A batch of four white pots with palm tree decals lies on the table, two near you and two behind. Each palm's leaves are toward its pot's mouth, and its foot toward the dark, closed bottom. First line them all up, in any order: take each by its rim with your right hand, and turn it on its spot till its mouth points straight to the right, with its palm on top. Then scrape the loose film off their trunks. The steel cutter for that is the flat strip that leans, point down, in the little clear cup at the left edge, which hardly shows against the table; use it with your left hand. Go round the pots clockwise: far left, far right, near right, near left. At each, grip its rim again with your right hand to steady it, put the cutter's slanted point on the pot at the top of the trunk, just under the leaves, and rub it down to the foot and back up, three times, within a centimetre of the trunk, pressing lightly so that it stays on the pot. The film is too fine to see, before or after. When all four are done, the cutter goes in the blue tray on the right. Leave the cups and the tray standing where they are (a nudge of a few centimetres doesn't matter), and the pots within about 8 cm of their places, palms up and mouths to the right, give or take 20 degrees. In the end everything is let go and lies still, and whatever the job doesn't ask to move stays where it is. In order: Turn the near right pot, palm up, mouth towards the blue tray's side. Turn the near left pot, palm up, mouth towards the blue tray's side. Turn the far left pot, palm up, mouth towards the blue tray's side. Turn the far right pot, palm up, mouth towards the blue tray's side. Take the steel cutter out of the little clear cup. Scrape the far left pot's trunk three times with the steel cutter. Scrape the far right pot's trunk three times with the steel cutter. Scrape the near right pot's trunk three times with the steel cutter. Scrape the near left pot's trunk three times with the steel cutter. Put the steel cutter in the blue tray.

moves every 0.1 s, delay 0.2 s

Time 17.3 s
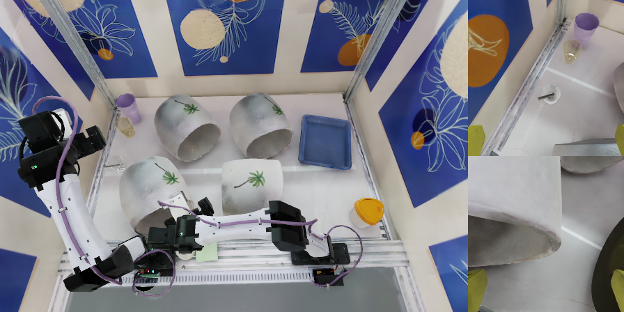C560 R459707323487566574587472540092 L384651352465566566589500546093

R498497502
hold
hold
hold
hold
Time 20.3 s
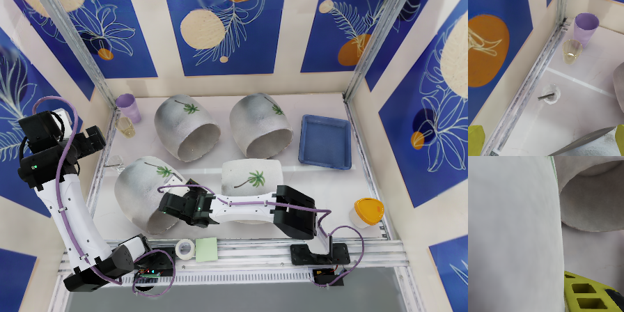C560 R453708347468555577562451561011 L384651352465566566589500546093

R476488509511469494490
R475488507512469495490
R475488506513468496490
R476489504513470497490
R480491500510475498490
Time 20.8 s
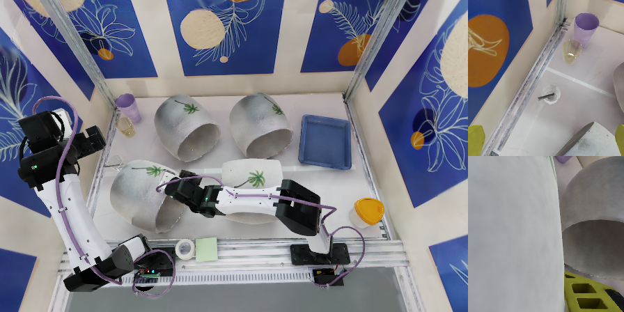C560 R446704353450550571538439570011 L384651352465566566589500546093

R482492497510478499490
R483493497509480499490
R483493497508481500490
R484494497508481500490
R487496496506485501490
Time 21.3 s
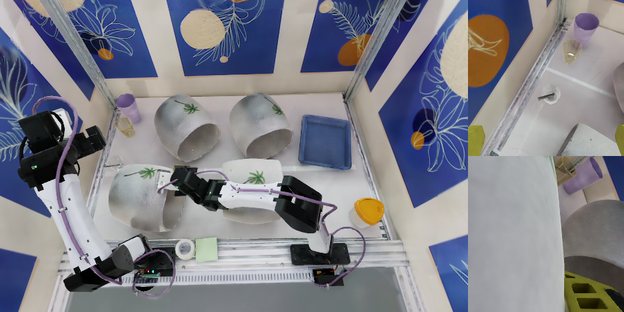C560 R441702355437545563520431570011 L384651352465566566589500546093

R486496496506485501490
R486496496507485502490
R485496496507484502490
R487496495506487502490
R489498495504489502490
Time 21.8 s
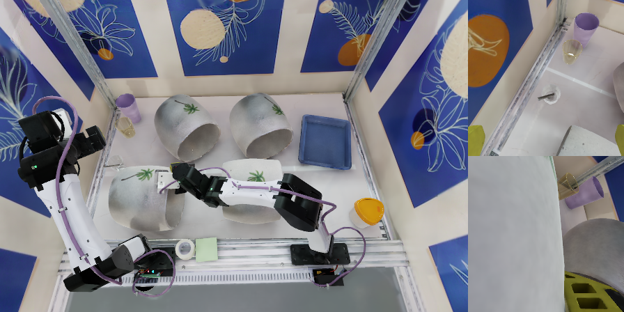C560 R439700356431543558513428568011 L384651352465566566589500546093

R491498494503492502490
R492499495502493502490
R492499495502493502490
R492499495502493502490
R494500495502494502490
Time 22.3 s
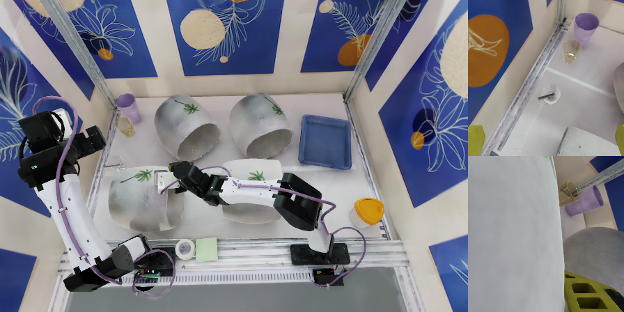C560 R438700356429542557510427567011 L384651352465566566589500546093

R495500496501496502490
R496501496500497502490
R497501496500498502490
R497502496
R498502497
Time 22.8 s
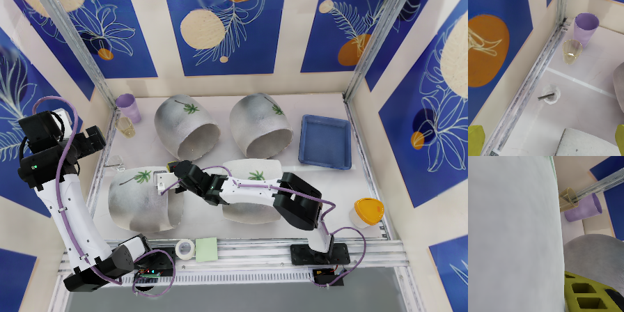C560 R437699356427540555507425566011 L384651352465566566589500546093

R499502498
R499501498
R499501498
R500501499499501500540
R501501501499501499540
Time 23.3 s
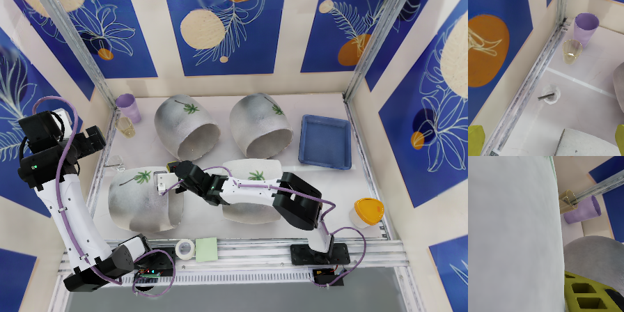C560 R437699356426539554508425565011 L384651352465566566589500546093

R502502500499501498540
R503499501499501499540
R502497499499501499538
R502497499499501499518
R502497499
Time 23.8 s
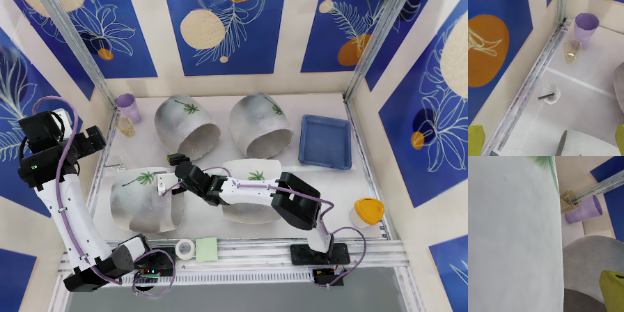C560 R436701356426540554508425565090 L384651352465566566589500546093

R503497500
R515494492498502498500
R527490484497503498500
R530488483498503498500
R537479489499507499500
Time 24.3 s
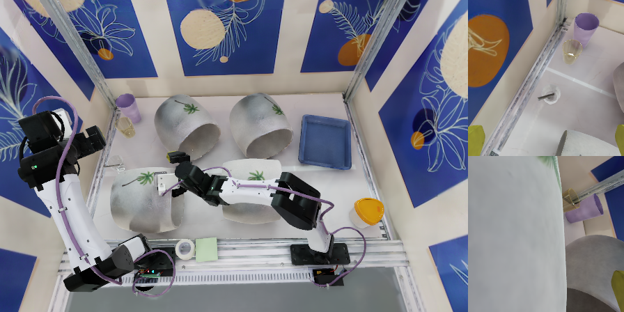C560 R438702355427542554507426567092 L384651352465566566589500546093

R540471498500510501500
R543472504500512501500
R537479519499517501500
R528486533498522500500
R521493532498520499500
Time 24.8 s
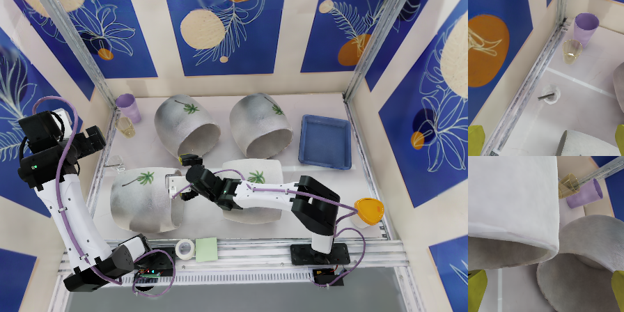C560 R450697352431543558511427567092 L384651352465566566589500546093

R522490536499521500500
R524490537499522501500
R526492541499525501500
R527492545499527501500
R527493545499527502500
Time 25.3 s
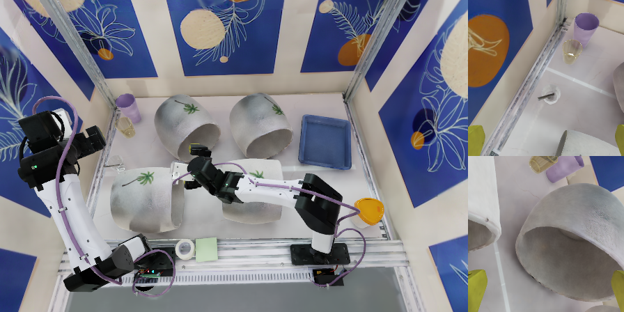C560 R457695365446544572527429565092 L384651352465566566589500546093

R528494544499527502500
R529497545499528501500
R530498545499529501500
R525499533499522500500
R525500529499521500500
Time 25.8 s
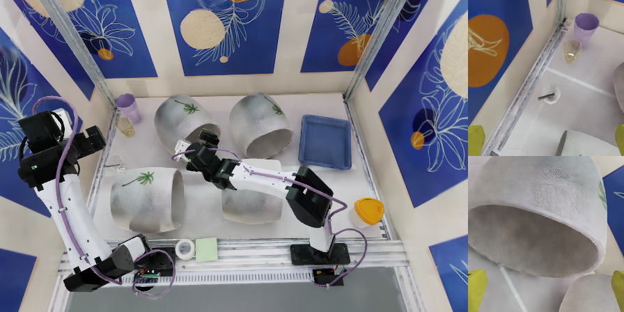C560 R463694382468544584548431554092 L384651352465566566589500546093

R524500527499520499500
R522498528500519500500
R521499521500516499500
R519500517500513498500
R515499515500511498500
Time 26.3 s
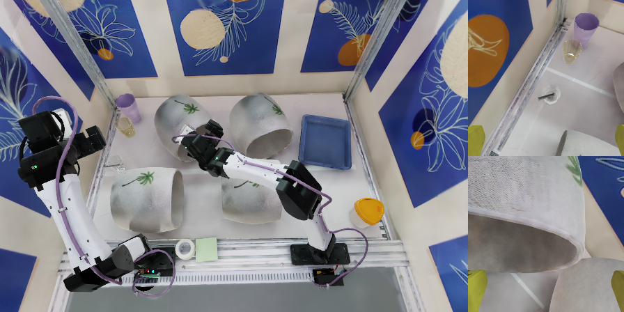C560 R469696393485545588560433544092 L384651352465566566589500546093

R513499515500509498500
R513499514500509498500
R514499513501508498500
R512498512501508498500
R512498512501507498500
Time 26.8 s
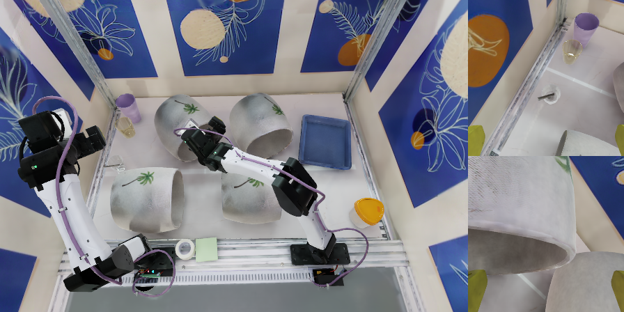C560 R470697397490546588563434541092 L384651352465566566589500546093

R511497512501507498500
R511497509501506498500
R510497506501506497500
R509496504501505497500
R508496504501505497500
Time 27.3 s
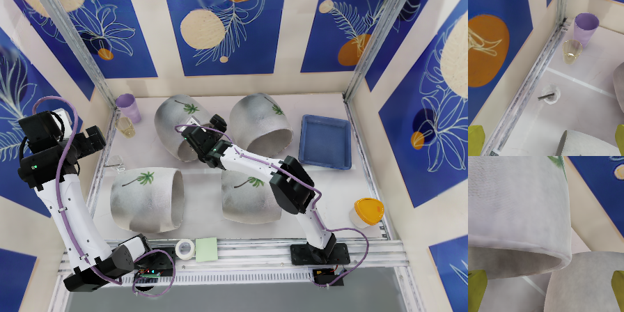C560 R471698399493545589564434539092 L384651352465566566589500546093

R508496503501504498500
R508496503501504498500
R508497502500503498500
R506497502500503498500
R504498502
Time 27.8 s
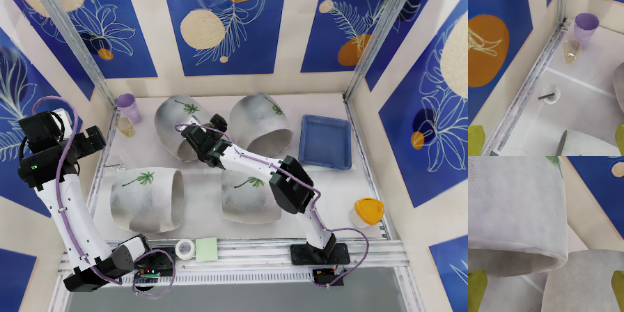C560 R472697400495545589564433537092 L384651352465566566589500546093

hold
R501503499
R500503499
R499502500
R499502500
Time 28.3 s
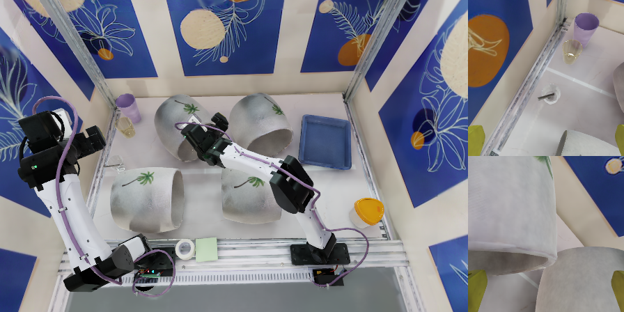C560 R473696400498545589564432536092 L384651352465566566589500546093

hold
hold
hold
hold
R499505513501499501490
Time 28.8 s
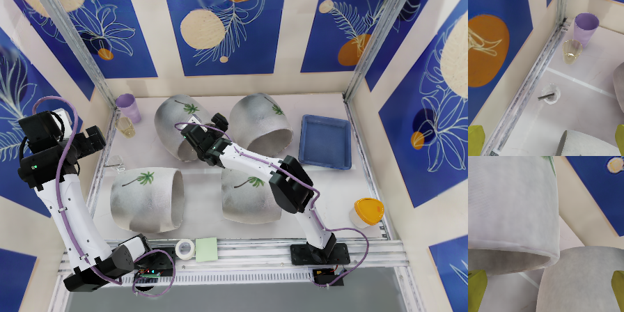C560 R473697400498545589564432536092 L384651352465566566589500546093

R499511527501499501490
R498510528501499501481
R495507527501497501481
R491502522502496502481
R488495514503495503481
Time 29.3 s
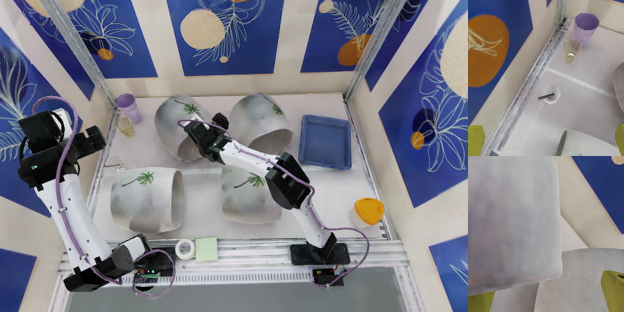C560 R476703408503546589563431535067 L384651352465566566589500546093

R488493508502495503481
R490493502502495503481
R490492501502496503481
R491492500502496503481
R492493499501496502481
